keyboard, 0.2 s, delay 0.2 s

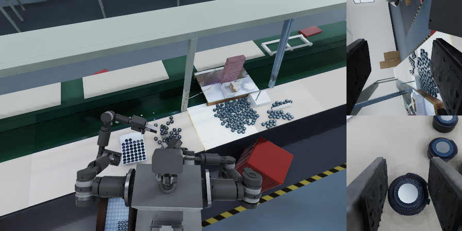R -67 1234 468, -61 71 36, 52 1 85, 28. L -101 1021 507, 95 21 -23, -19 97 12, 42. Camera 1278, 1 86 52, 100 -1 0

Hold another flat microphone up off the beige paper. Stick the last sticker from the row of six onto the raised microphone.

R> f5 x6 L> d1 f1 s1 i3 e2 j3 x1
